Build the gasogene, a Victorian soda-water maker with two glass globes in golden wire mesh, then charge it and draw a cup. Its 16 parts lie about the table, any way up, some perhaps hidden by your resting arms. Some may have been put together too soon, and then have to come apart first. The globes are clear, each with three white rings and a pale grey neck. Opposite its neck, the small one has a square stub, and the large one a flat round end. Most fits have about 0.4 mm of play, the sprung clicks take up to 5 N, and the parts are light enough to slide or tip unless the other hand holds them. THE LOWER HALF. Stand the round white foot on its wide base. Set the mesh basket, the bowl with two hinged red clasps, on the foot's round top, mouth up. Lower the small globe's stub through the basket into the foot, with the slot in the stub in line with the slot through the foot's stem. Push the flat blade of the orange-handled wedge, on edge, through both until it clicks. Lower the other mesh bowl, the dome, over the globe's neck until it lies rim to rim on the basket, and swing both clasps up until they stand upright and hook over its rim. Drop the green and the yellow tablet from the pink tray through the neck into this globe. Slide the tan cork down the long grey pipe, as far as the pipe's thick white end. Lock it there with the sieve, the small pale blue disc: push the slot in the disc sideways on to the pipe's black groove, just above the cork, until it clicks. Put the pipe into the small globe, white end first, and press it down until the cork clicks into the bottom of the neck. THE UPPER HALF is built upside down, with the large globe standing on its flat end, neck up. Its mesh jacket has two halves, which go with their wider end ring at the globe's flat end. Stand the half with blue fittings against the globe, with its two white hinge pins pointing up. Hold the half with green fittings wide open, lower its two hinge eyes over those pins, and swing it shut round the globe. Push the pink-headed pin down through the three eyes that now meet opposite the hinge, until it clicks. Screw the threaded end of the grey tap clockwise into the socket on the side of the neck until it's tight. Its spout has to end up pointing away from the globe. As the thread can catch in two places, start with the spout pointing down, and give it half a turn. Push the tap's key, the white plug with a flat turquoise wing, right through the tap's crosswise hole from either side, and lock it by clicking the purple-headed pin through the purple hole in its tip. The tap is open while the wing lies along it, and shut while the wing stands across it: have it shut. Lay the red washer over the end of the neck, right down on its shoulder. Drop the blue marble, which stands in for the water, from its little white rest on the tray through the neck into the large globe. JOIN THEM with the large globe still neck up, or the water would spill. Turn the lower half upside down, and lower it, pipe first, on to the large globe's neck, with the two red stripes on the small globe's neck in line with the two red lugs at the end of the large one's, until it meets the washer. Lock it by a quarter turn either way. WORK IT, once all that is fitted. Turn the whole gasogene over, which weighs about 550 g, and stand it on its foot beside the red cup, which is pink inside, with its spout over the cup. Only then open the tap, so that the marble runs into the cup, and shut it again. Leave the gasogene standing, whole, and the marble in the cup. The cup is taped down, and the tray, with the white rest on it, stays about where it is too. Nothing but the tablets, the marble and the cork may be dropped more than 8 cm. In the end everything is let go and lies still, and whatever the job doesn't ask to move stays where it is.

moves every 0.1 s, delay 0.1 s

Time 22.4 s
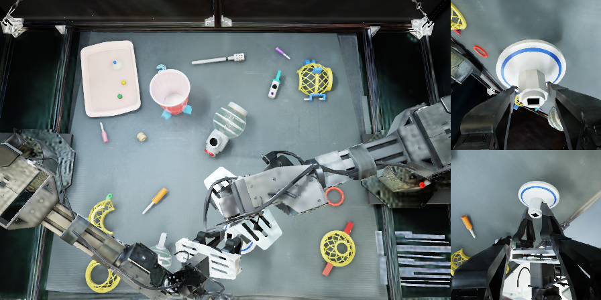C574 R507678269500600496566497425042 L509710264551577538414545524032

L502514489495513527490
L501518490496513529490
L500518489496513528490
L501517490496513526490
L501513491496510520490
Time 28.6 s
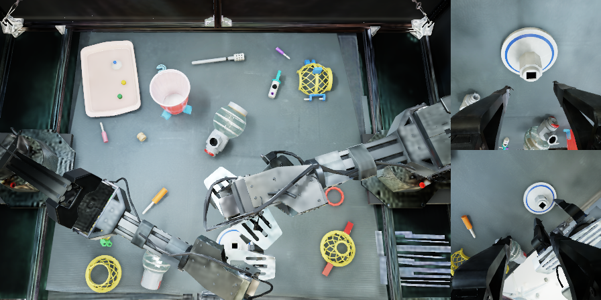C574 R507678269500600496566497425042 L509714258498597525400498499047

L500499497
hold
hold
hold
hold
R506500499500496500514
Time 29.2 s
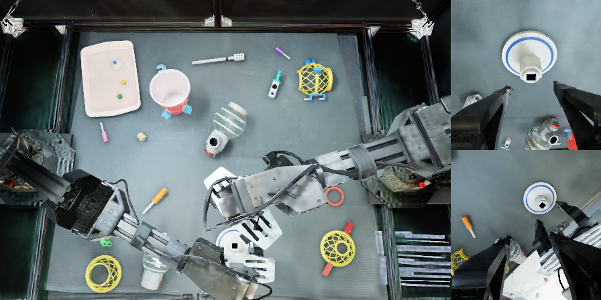C574 R507678269500600496566497425042 L509714257499597525400499500047

R512500497500492500514
R525501495500483500508
R536501491500476500500
R545504488500470500500
R548508487500468500500
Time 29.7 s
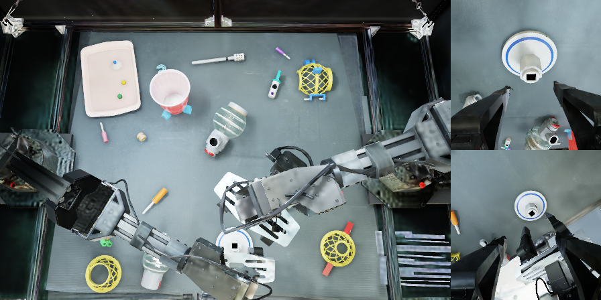C574 R517678267501600496584497445055 L509714257499597525400499500047

R549513488500468500500
R549517489500468500500
R549520490501467499500
R548522490501468499500
R548525490501468499500
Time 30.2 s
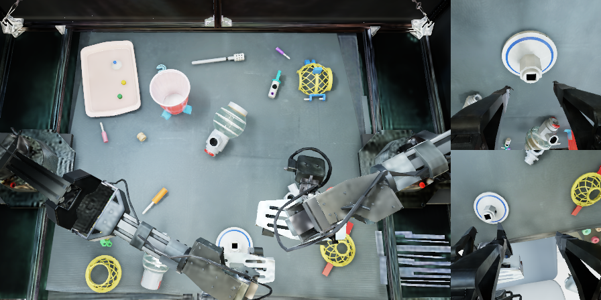C574 R538685262502600497600498493055 L509714257499597525400499500047

R547526491501469500500
R546528491501469500500
R545530492501469499500
R544533492501470499500
R543535493501472499500
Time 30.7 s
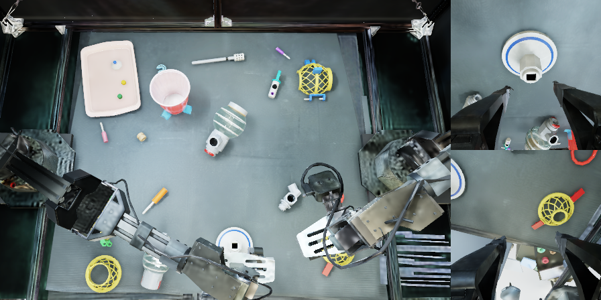C574 R555694259502600498593499536055 L509714257499597525400499500047

R540536493502473499500
R538536494502474499500
R529529497502481499500
R522523499501486499500
R513515501501493500500
